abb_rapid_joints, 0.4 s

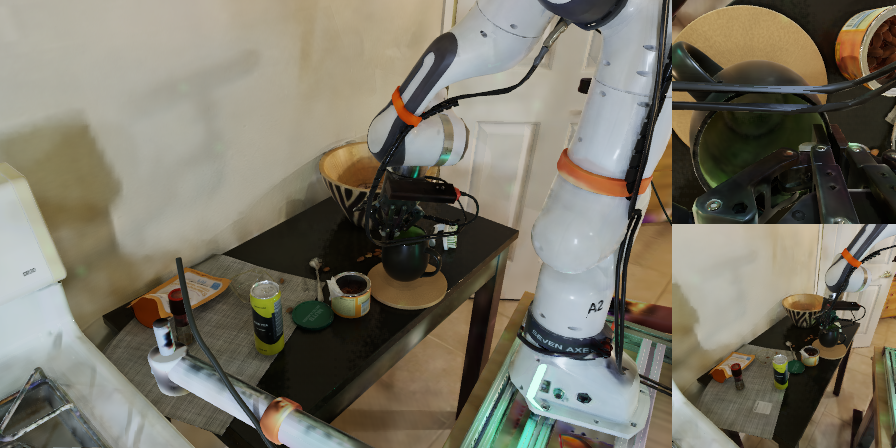R joints -8 -4 -10 -157 23 157 6, 396 -116 123, 13 13 -98, 70 69 18, 7. Camera -83 789 778, 48 -71 -52, -83 -56 -1
MoveAbsJ [-7.7,-4.1,-10.4,-157.0,22.5,156.8,6.3], vmax, fine, tool0;
g_MoveTo 6.8;

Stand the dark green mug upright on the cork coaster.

MoveAbsJ [-7.1,-2.8,-10.5,-158.5,28.2,159.6,1.3], vmax, fine, tool0;
g_MoveTo 0.0;
